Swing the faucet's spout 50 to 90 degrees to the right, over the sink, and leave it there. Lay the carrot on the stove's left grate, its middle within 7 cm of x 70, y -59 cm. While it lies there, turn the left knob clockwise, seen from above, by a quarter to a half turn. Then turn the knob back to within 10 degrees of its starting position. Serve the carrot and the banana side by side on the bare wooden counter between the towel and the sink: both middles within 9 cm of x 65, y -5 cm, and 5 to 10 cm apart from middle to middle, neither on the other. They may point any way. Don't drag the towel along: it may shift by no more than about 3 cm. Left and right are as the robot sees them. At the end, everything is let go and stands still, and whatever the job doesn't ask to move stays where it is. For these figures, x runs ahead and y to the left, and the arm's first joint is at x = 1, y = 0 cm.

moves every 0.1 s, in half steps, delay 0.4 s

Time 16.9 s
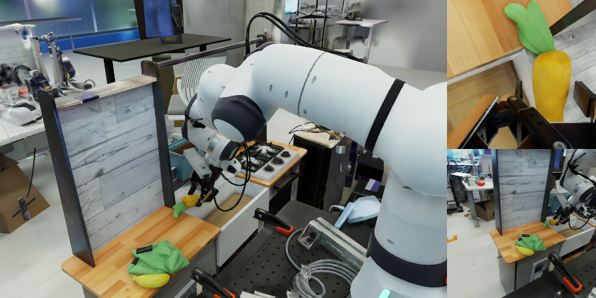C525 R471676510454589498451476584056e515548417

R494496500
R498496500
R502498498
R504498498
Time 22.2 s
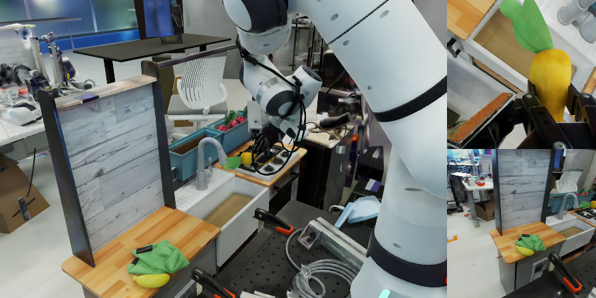C525 R523630502461588527504472596031e523496401

R522526629508542500490
R518538635508544498490
R511536612508534498490
R507540614508534500490
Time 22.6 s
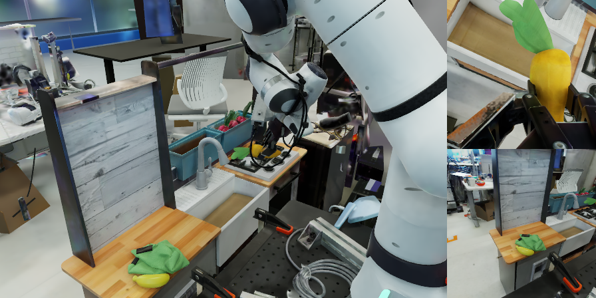C525 R530627511465587536522470593031e524498404

R505544616508536500490
R506546626508540502490
R504554630510538502490
R502562630508536500490
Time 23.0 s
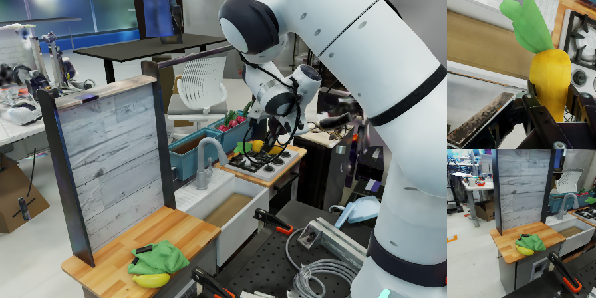C525 R533630523473586542537469588031e522506409

R500568628508532500490
R497558606506524500490
R493562602508524500490
R491566603508524502490
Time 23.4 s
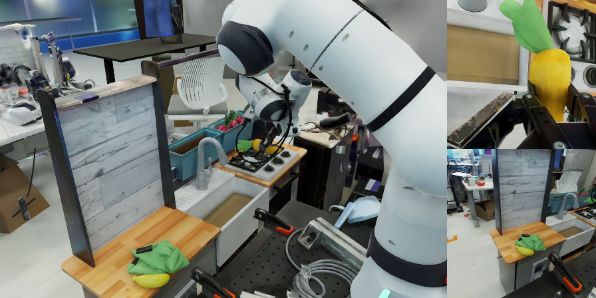C525 R535636536480586548552467579031e520517415

R485572609508526502490
R486564593508522502490
R486570593508522502490
R484574593508524502490
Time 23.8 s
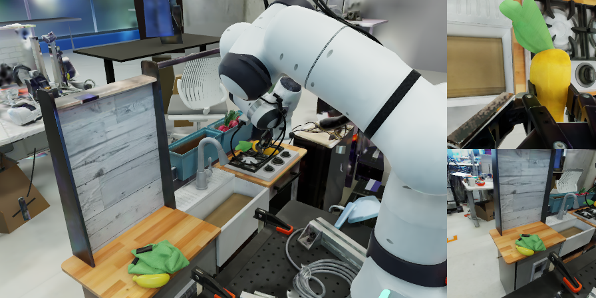C525 R535643547487585550560466573031e521530420

R482570591508522504490
R484570585508518504490
R483570575508514504490
R485556559508510504490
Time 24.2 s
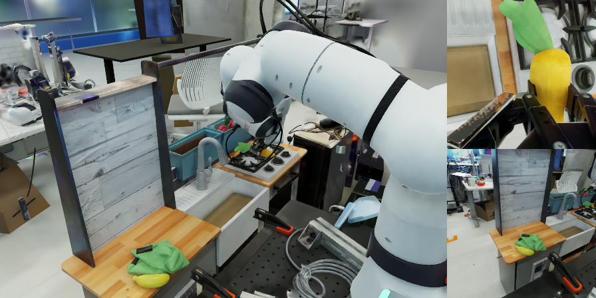C525 R534649556492585552566466567031e523541424

R482554549506506504490e561578527
R482550541506502504490e561568527
R480546539506502506490
R484536533506502508490
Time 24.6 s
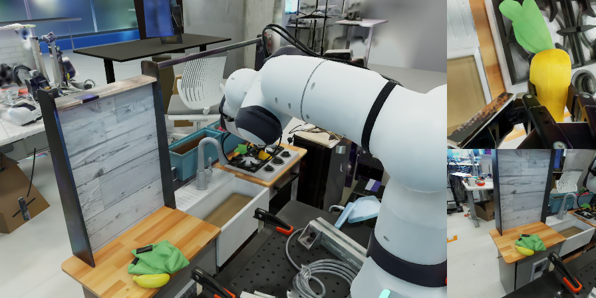C525 R534656564497585553571465561031e527553427

R483534529506502508490
R481534525506502508490
R481534523506502508490e549544516
R483536521504502508490e553546516
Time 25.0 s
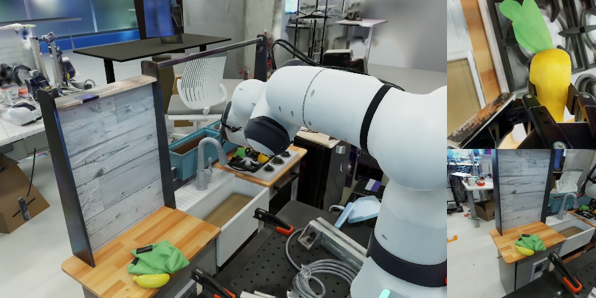C525 R534661568499584553571463560031e532560430

R483536521504502508490
R485528521504502510490
R485524519506502510490
R485522513504502508490
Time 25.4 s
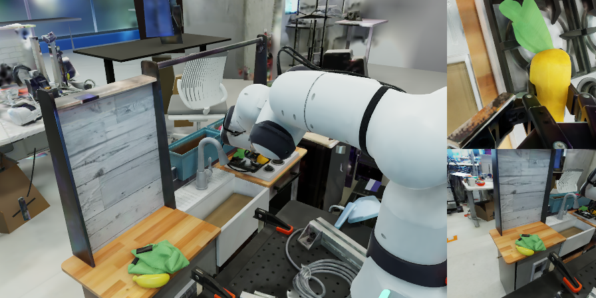C525 R533664569499584554571463560031e536564431

R484520511504502508490
R484518509504502508490
R484518509504502508490
R484514511504500508490
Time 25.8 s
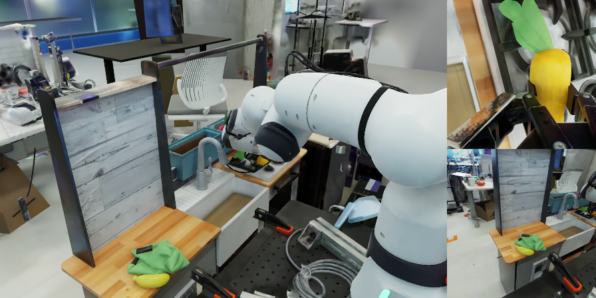C525 R533665571499584554571463559031e539566432

R480504511504498506490
R474494511504498504490
R474488509
R482490505
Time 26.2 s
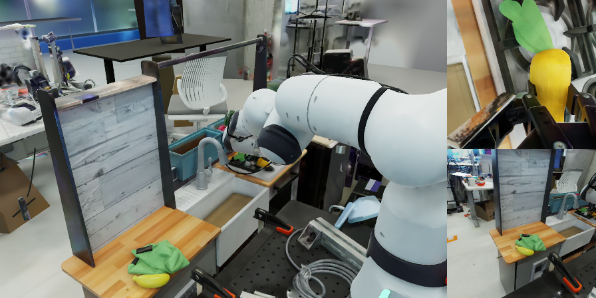C525 R535668571499584554573464558031e540568432

R492494500
hold
R506500498
R506500498
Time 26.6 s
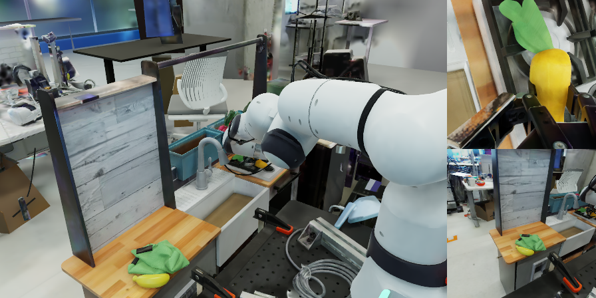C525 R531668572496583556573464558031e542570432

R506500498
R506500498
R506500498
R506500498
R506500498
R504500498
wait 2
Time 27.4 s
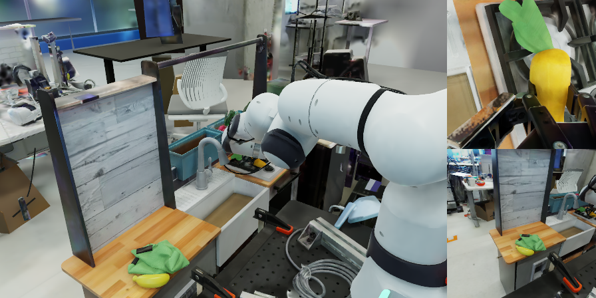C525 R531668572496583556573464558031e542570432

hold
R496498498
R496498498
R498500498
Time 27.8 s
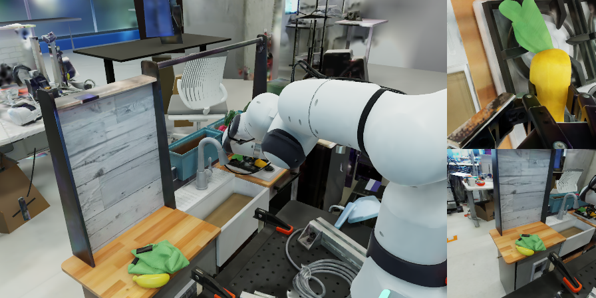C525 R532668572497583556573464558031e542570432

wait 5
R494498502504500494490
R488498505507500488490
R488500505507500488490
R490506500506500492490
R496510500504500496517
R502508502504500498517
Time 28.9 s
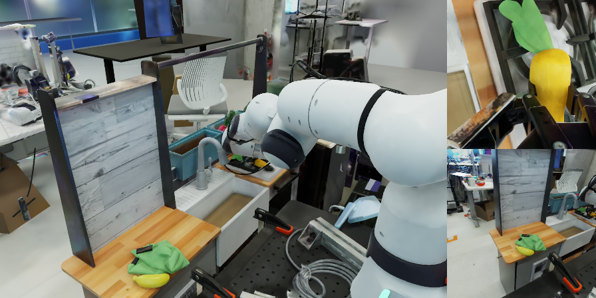C525 R531667573499583556572462558031e541570432

R504506504504500498517
R502506504504500498510
R500506504
R496504504
